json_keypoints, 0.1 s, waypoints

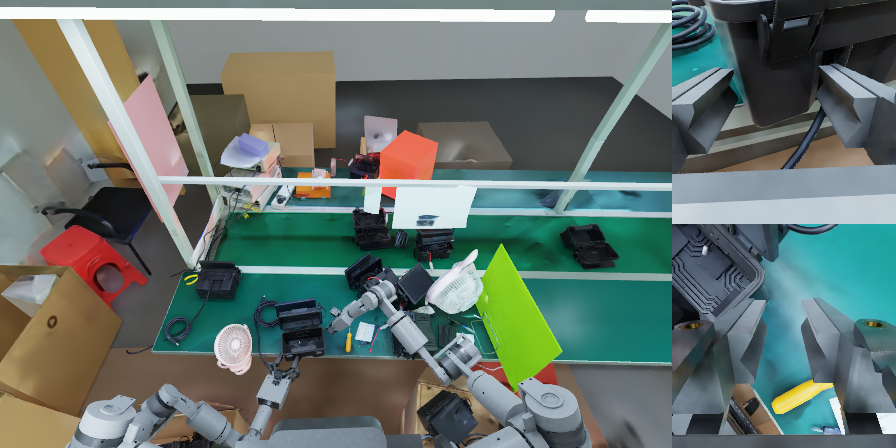R 533 -12 103, 22 36 -91, 80 -60 -5, 23. L 440 162 32, 91 -27 -32, -28 -96 0, 54. Camera -114 -7 1389, 69 -2 -73, -4 -100 0
{"right": {"points": [506.4, -55.0, 212.3, 515.5, 0.8, 104.4, 549.7, -25.1, 102.4]}, "left": {"points": [330.7, 194.1, 69.7, 429.4, 126.7, 31.6, 450.2, 197.2, 31.5]}}

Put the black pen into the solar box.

{"right": {"points": [517.2, -76.1, 208.8, 519.3, -30.0, 95.8, 560.1, -48.2, 98.0]}, "left": {"points": [330.3, 193.0, 69.3, 430.9, 130.2, 31.5, 448.9, 193.6, 31.6]}}
